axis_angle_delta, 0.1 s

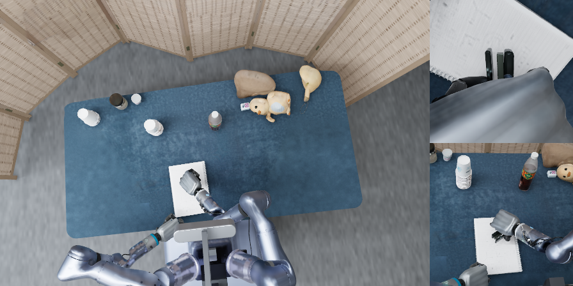R 335 73 71, -1 0 -100, 83 56 -1, 35, tips 14 84 117, 12 115 147, -9 77 98, -18 85 79, -40 99 85. L 146 202 41, 20 22 -96, 31 -94 -15, 99, tips -18 66 132, -10 154 141, 9 86 83, 29 82 78, 45 94 67. Camera 323 -24 1411, 15 -2 -99, -8 -100 1

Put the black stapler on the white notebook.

right position: 0.3 0.7 -1.4; rotation: -0.05 -0.68 -0.73 1.1; gripper: 0.0; thumb: 0.0 0.0 0.0
left position: 0.0 0.0 0.0; gripper: 9.8; thumb: 0.0 -0.1 0.0; index: 0.0 0.1 0.0
